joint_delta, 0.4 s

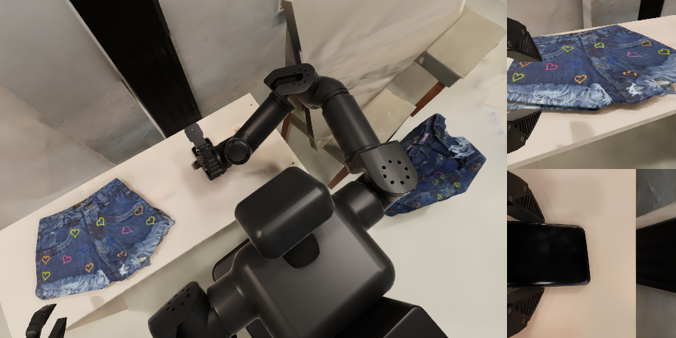R joints -89 -21 119 -108 -143 -20 -66, 449 -6 19, 42 -3 -91, -7 -100 0, 82. L joints -33 108 -74 -59 -30 -64 27, 268 630 119, 65 -33 -69, -62 29 -73, 60. Camera 36 84 1038, 25 -19 -95, -60 -80 0

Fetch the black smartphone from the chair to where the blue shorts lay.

R514507509516507497511480 L500500500500500500500501
